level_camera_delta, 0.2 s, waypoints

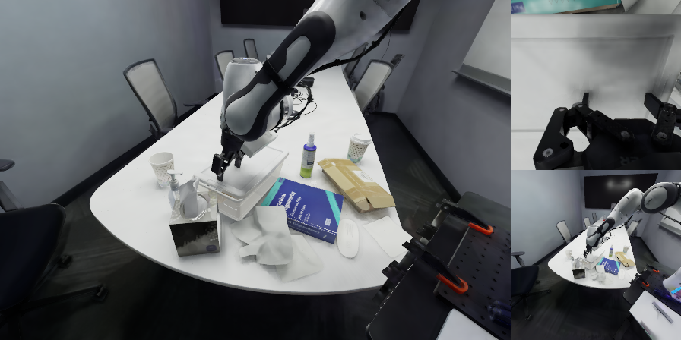R -75 416 573, -16 98 8, -54 -1 -84, 87. Camera 537, 2 57 82, 100 -3 0

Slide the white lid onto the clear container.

R494514484501500499501
